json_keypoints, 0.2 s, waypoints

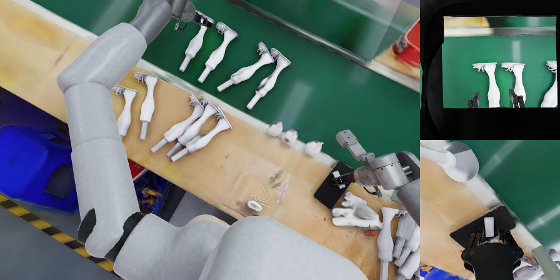R 385 -233 25, 0 0 -100, 77 -64 0, 33. L 605 437 114, 44 3 -90, 7 -100 0, 72. Camera 117 114 962, 18 10 -98, 49 -87 0
{"right": {"points": [384.3, -232.6, 144.9, 364.6, -215.9, 24.8, 405.0, -249.7, 25.0]}, "left": {"points": [552.9, 433.1, 221.9, 608.5, 390.8, 114.1, 601.9, 482.4, 113.9]}}

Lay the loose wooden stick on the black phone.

{"right": {"points": [384.4, -232.6, 146.5, 364.5, -216.1, 26.3, 405.5, -250.3, 26.7]}, "left": {"points": [552.8, 433.1, 221.9, 608.5, 390.5, 114.0, 601.9, 482.7, 113.8]}}
